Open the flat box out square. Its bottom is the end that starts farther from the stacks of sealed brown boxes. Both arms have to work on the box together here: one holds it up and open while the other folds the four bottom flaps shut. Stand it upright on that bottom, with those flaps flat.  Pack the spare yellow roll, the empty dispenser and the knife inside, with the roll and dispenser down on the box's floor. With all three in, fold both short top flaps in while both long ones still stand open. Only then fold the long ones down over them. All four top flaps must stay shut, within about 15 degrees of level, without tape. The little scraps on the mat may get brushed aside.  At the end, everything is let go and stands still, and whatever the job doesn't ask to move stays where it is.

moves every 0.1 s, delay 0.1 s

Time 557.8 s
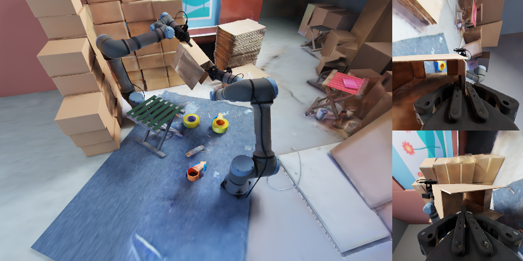C546 R516664574424500565500600500000 L488629595566548442536412469003

R514507494 L488492505
R512506495 L490493504
R511504501 L491496499
R511501508 L491499493
R512499512 L490501490
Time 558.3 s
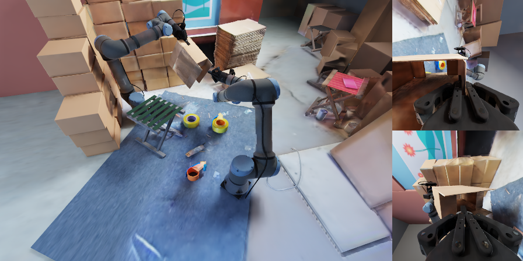C546 R522666573424500565500600500000 L484627595566548442536412469003

R512498512 L490501489
R512498512 L490501489
R512498513 L490501489
R508499508 L494501493
R500496507 L501503494
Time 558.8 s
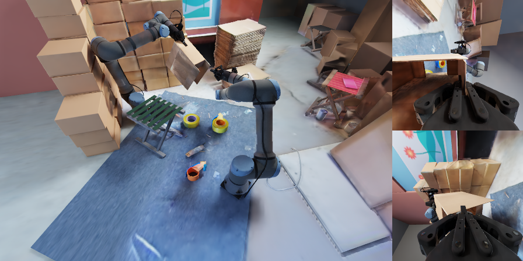C546 R526665578424500565500600500000 L479627591566547442536412469003

R493494507 L507506493
R492493507 L507506493
R491496500 L507504500
R490498493 L509501507
R488498488 L511501510
